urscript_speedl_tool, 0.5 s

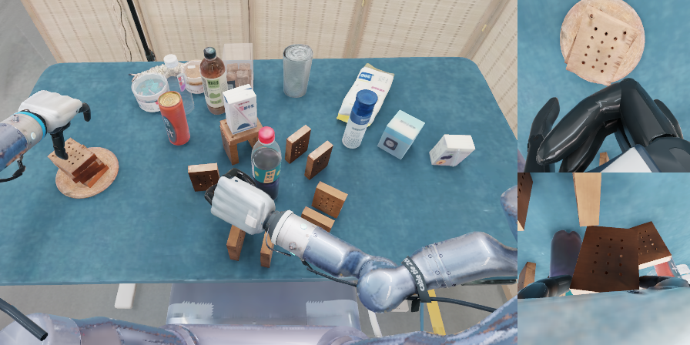R -50 573 326, -7 78 63, -97 -20 14, 66, tips -13 88 125, -24 142 140, -27 79 86, -39 82 70, -56 79 65. L -413 563 456, 3 100 0, 18 0 98, 96, tips 13 75 133, 26 159 138, 30 80 88, 41 82 68, 57 79 64. Camera 712, -1 84 54, 100 2 0

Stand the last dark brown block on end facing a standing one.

speedl(in_tool([0.013, 0.060, 0.024, 0.10, 0.01, -0.28]), a=5) # right
rq_move(202) # right
set_thumb([0.000, 0.000, 0.000]) # right
set_index([0.000, 0.000, 0.000]) # right
set_middle([0.000, 0.000, 0.000]) # right
set_ring([0.000, 0.000, 0.000]) # right
set_little([0.000, 0.000, 0.000]) # right
speedl(in_tool([0.032, -0.012, 0.016, 0.01, 0.04, 0.05]), a=5) # left
rq_move(1) # left
set_thumb([0.000, 0.000, 0.000]) # left
set_index([0.000, 0.000, 0.000]) # left
set_middle([0.000, 0.000, 0.000]) # left
set_ring([0.000, 0.000, 0.000]) # left
set_little([0.000, 0.000, 0.000]) # left
